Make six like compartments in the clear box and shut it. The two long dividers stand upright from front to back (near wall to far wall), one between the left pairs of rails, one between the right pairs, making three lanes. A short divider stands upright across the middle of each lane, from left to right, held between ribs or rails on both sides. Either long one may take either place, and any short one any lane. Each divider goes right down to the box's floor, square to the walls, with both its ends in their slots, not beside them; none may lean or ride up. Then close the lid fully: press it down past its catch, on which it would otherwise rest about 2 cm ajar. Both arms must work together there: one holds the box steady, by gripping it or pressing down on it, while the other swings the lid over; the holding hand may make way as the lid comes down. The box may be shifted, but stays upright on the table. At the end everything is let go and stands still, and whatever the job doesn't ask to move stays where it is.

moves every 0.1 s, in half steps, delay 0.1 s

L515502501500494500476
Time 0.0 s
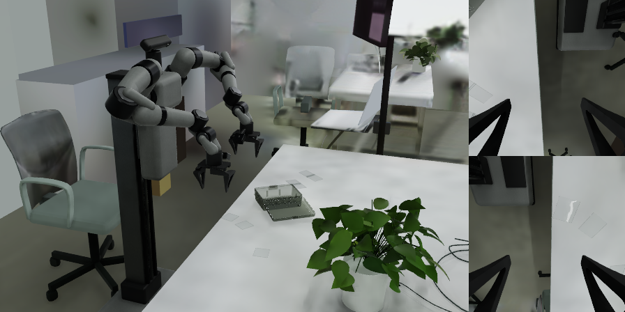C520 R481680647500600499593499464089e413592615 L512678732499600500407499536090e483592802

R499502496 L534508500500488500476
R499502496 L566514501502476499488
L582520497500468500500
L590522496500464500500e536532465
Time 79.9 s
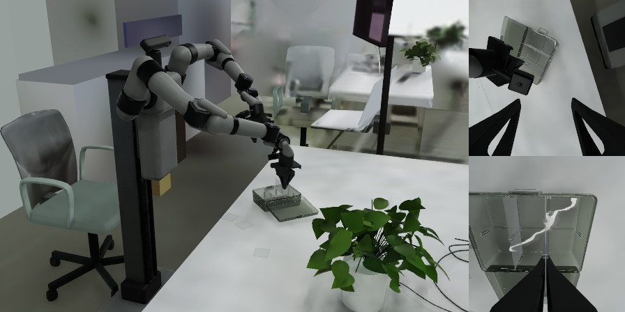C520 R547693679498600505592500539001e468609648 L526655712513588455431540560065e475580806

hold
hold
R501496502
R503494501
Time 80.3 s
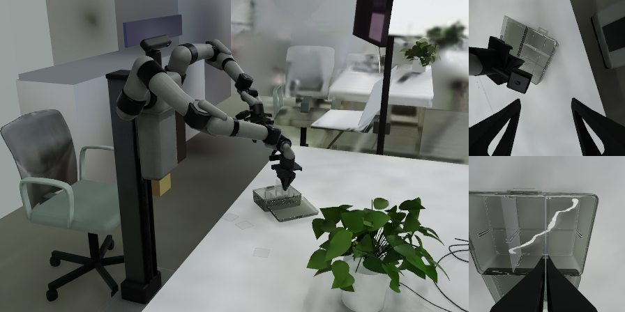C520 R547694679497600507592500538001e468610649 L526655712513588455431540560065e475580806

R500496500
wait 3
R499502498
R499504498
hold
R500504500
R500506500
R500508500
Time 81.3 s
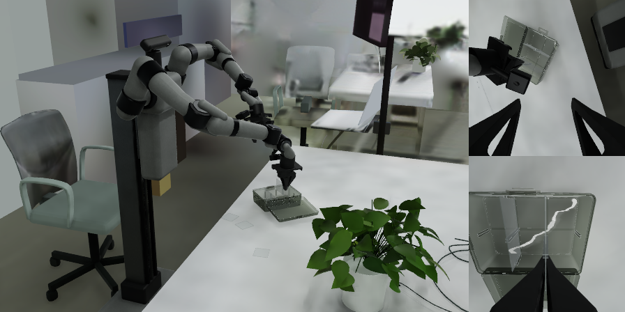C520 R547694679497600507592500538001e468610649 L526655712513588455431540560065e475580806

R503508501
R503506503
R501508502
R501508502
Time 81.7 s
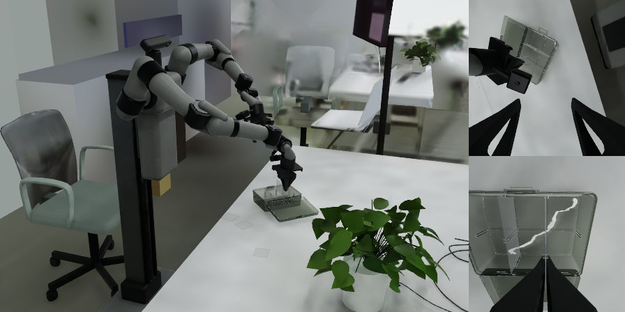C520 R547695679497600507592500538001e469611649 L526655712513588455431540560065e475580806

R501512502
R501514502
R501514502
R503510501
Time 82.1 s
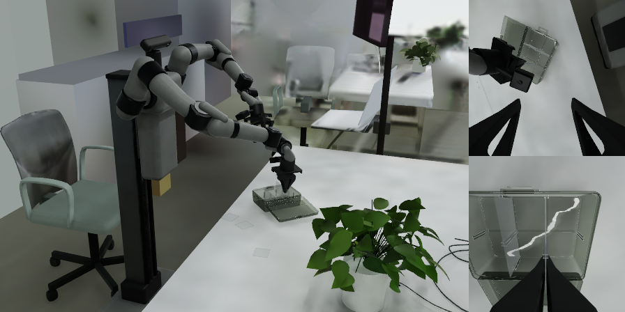C520 R547697679496600506592501538001e469612650 L526655712513588455431540560065e475580806

R503510503
R503512503
R503512503
R503510503
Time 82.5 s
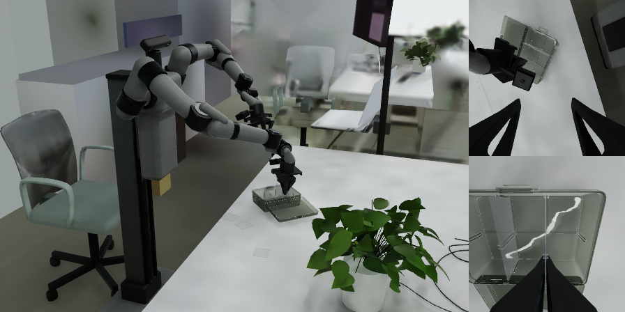C520 R547699678496600506592501538001e469613650 L526655712513588455431540560065e475580806

R505510502
R503512503
R503512503
R503510503
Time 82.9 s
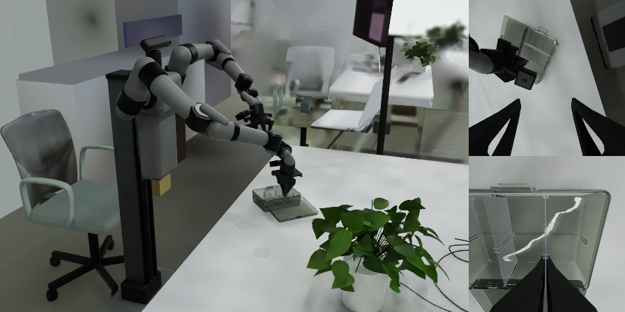C520 R547701678496600506592501538001e469614651 L526655712513588455431540560065e475580806

R503508503
R504506505
R503504503
R503502503
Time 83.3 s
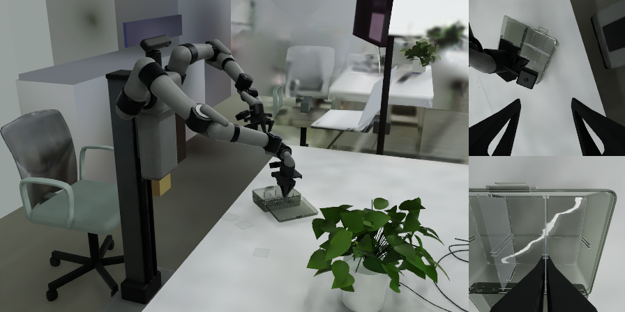C520 R547702678496600506592501538001e469614652 L526655712513588455431540560065e475580806

R503502503
R503502503
R503502503
hold
hold
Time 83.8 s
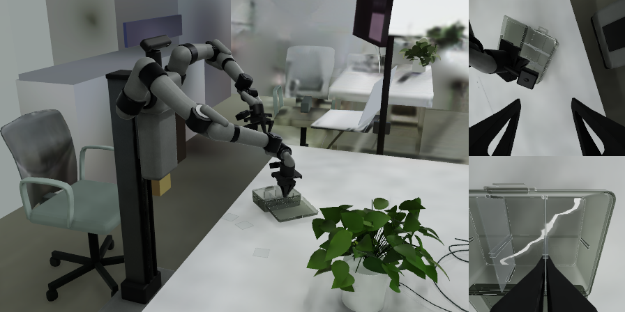C520 R547702679496600507592501538001e469615652 L526655712513588455431540560065e475580806

hold
R502500499502502499540
R500500500502502499540
R499500498500500500540
R499500498500500500537
R498500501500500500525
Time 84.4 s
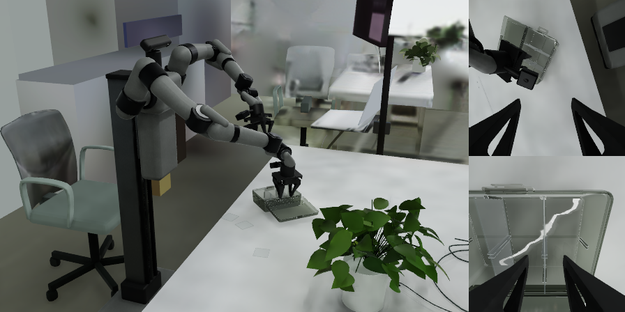C520 R548702679497600507593500538050e469615652 L526655712513588455431540560065e475580806

R500500500500500500511
hold
hold
hold
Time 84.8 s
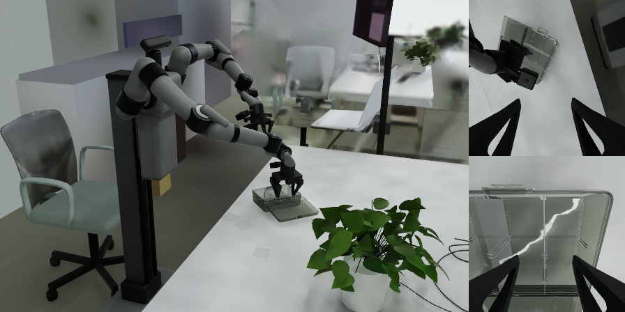C520 R548702679497600507593500538067e469614651 L526655712513588455431540560065e475580806

hold
R500478500
R500456500
R493412494
R484384480496498501500
R447420456493486498500
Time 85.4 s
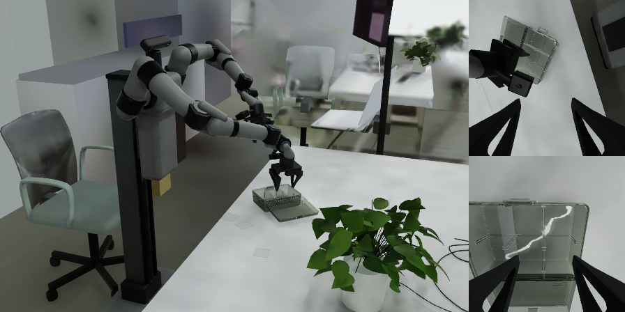C520 R547691681497600510592499539067e467610647 L526655712513588455431540560065e475580806

R413470436492476496500
R387512425494474500500
R393512424496474500500
R400500432495472498500
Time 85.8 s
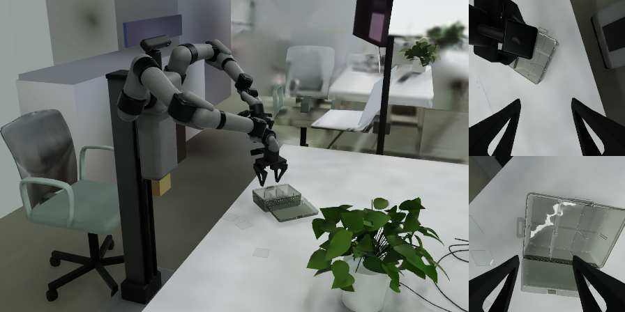C520 R526686670497600506582500557067e453598632 L526655712513588455431540560065e475580806

R402500436494472496500
R397506434494474496500
R397506434494474496500
R404518437495474498500
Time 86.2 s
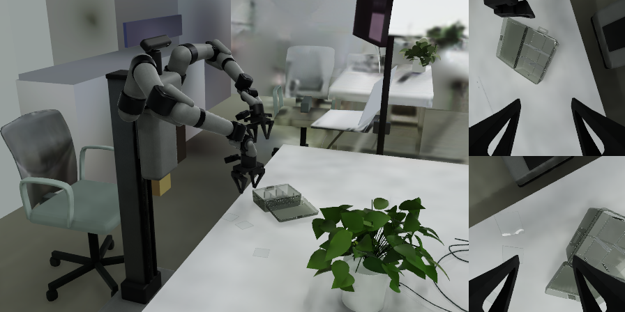C520 R505687659499600502569499573067e439591624 L526655712513588455431540560065e475580806

R411534443497476497500
R447562466497486499500
R476580487
R496568506
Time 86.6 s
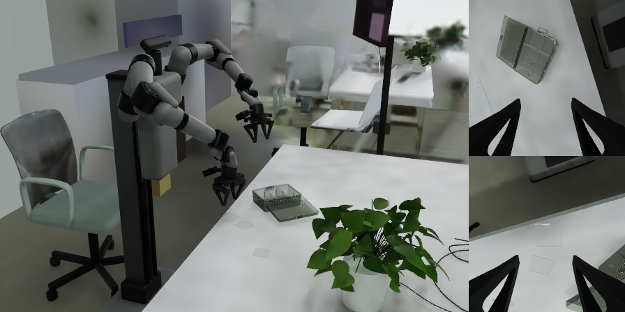C520 R494696650500600500560500580067e431590621 L526655712513588455431540560065e475580806

R498546505
R501520502
R503506497
R503502497
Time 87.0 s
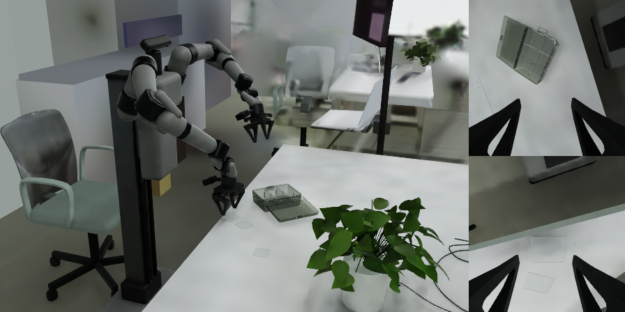C520 R493703651499600501560500580067e434595621 L526655712513588455431540560065e475580806

R503502497
R503502497
R503502497
hold
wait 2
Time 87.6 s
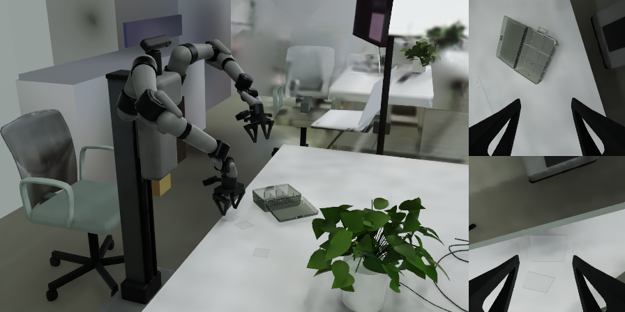C520 R494703651500600500560500580067e434595621 L526655712513588455431540560065e475580806

hold
R501506502
R501512502
R500516504
R501516502502498499500
R501516504
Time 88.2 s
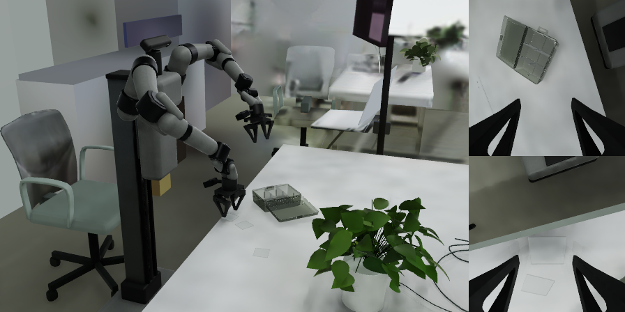C520 R494706651500600500560500580067e435597621 L526655712513588455431540560065e475580806

R499516503
R500512504
R499510503
R501510502
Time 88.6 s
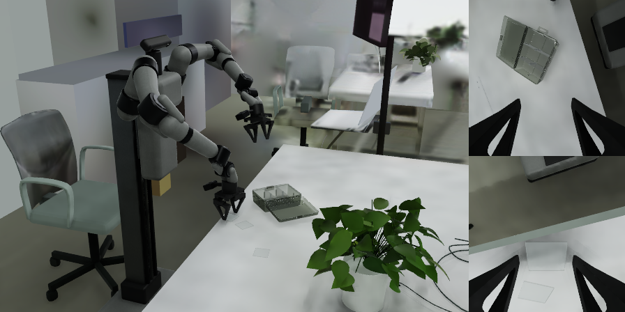C520 R494708651500600500560499580067e436599621 L526655712513588455431540560065e475580806

R501510502
R501506502
R501504502
R500500500
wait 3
R500500500500500500475
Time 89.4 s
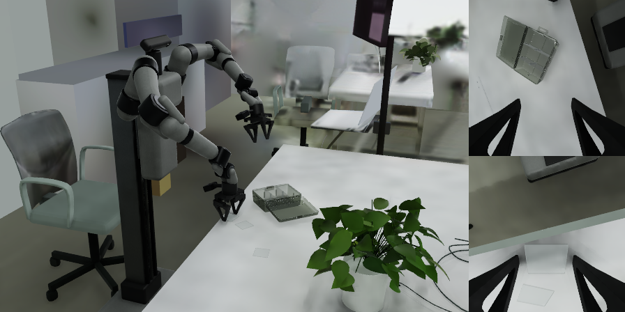C520 R494709652500600501559499580068e436599621 L526655712513588455431540560065e475580806

R500500500500500500475
R501498502500500500486
hold
hold
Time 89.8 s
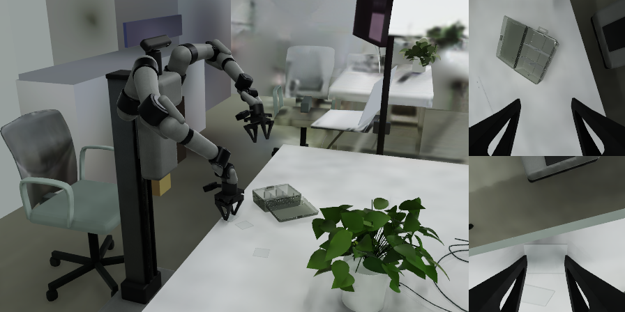C520 R494709651500600500559500580047e436599621 L526655712513588455431540560065e475580806

hold
R500500500500500500506
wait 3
R499480498 L500500500500500500460
R497462499 L500500500500500500460
R501418504 L500500500500500500474
R502390493501502502500 L500500500500500500494
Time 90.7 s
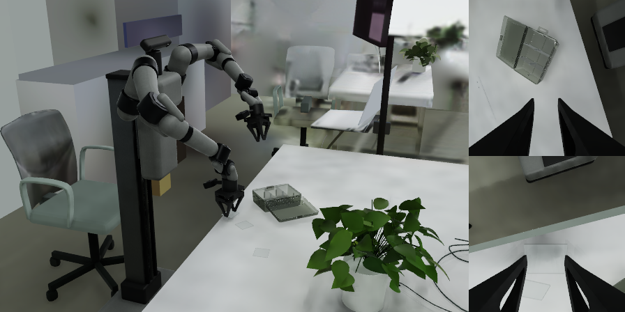C520 R494703653500600501560499580047e435595621 L526655712513588455431540560022e475580806

R518394504512506504500 L498498490500504494500
R537412514522514507500 L495498481498508488500
R547440523528518511500 L487498458494518479500e512496485
R548460525532518516500 L486500444493522470500e518498479
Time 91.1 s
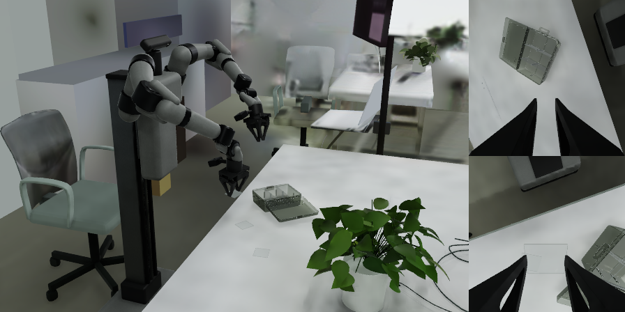C520 R499686655497599513565492575047e433588621 L525656711516587454435545562023e475580805

R552466536535518515500 L484490429493526464500
R548470542537518514500 L491484429492526462500
R547470540537518514500 L479494433492526467500
R550468537537518514500 L480496435492526467500
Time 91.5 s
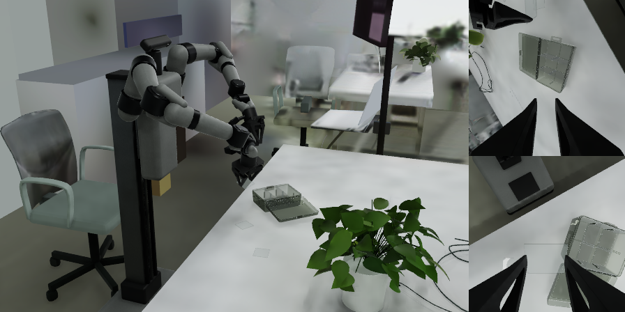C520 R510678661492592537577482561047e439593622 L523655699528580447459560569023e480582801

R550468537537518514500 L481498432493526469500
R549470540535518515500 L483502430493524469500e537510456
R541474536531514514500 L497520433494516479500e544518447
R535476532528512511500 L514528439497510486500
